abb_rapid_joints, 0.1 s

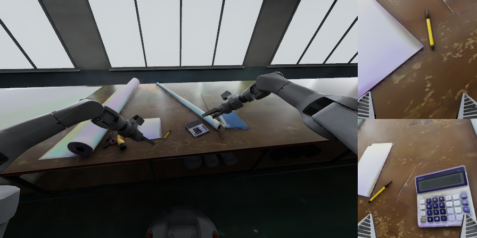R joints 22 -47 -61 -60 62 -66 42, 686 -193 199, 31 60 -74, 46 -77 -44, 119. L joints 13 73 40 -115 -86 66 10, 542 254 95, 40 -24 -88, -52 -86 0, 119. Base. Camera 54 27 639, 81 0 -59, 0 -100 0
T_ROB_R: MoveAbsJ [22.4,-46.6,-61.2,-60.0,61.7,-66.0,42.0], vmax, fine, tool0;
T_ROB_R: g_MoveTo 119.1;
T_ROB_L: MoveAbsJ [12.7,73.0,39.8,-115.0,-86.1,66.1,10.2], vmax, fine, tool0;
T_ROB_L: g_MoveTo 118.7;
Set_base [0.0,0.0,0.0];

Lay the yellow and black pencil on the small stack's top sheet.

Set_base [8.5,-4.6,-0.3];
